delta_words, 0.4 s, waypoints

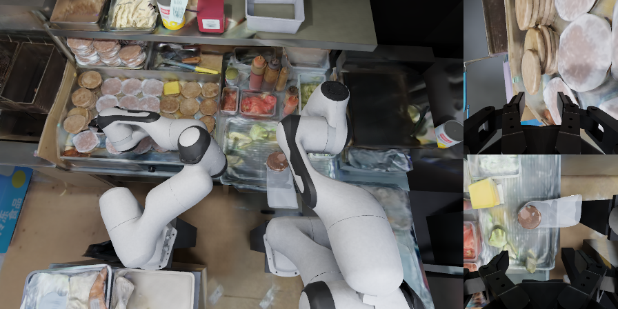R 257 855 354, -1 100 0, -5 0 -100, 85. L -611 1081 509, -90 42 16, 41 91 -8, 42. Camera 1313, 2 94 33, 100 -2 0

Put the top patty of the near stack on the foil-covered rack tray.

L left 67 down 17 away 21 tipaway 1 cw 1 tipleft 5
